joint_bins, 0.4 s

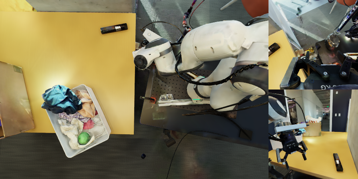R joints -2 2 -11 -152 -57 136 -37, 348 -193 166, -17 -56 -81, -95 30 -1, 88. Camera 392 170 1122, 2 -7 -100, -97 -23 0

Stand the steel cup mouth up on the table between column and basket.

127 120 127 105 94 131 146 254
